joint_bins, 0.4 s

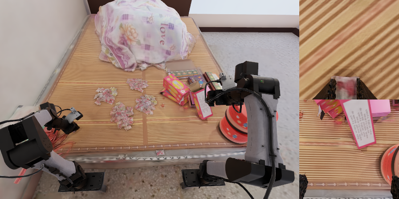R joints -13 77 99 -85 -5 -13, 273 -354 310, 47 -1 -88, 1 -100 2, 94. L joints 31 95 54 -40 20 68, 290 414 38, 29 -23 -93, -63 -77 -1, 24. Camera -102 -9 801, 62 -4 -78, -3 -100 2

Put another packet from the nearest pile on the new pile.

128 128 128 128 128 128 255 128 129 129 127 129 130 107
